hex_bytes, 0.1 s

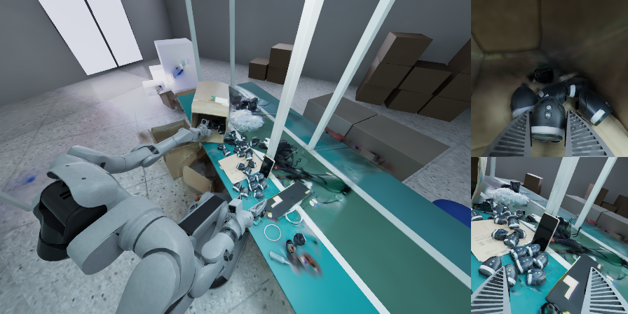R 89 685 361, 45 40 80, 89 -31 -35, 119. L -208 809 1085, 20 50 84, 94 15 -31, 54. Camera 871, 1 73 68, 100 -1 0

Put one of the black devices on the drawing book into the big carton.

80080080080080080002D80A7FA818800800800951
